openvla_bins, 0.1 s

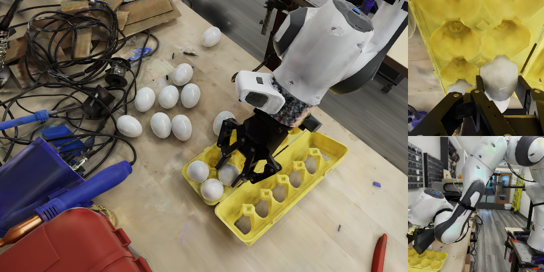R 50 75 583, -44 70 56, 63 69 -36, 43. Camera 603, 0 -46 -89

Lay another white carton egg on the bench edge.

129 125 123 128 128 128 9
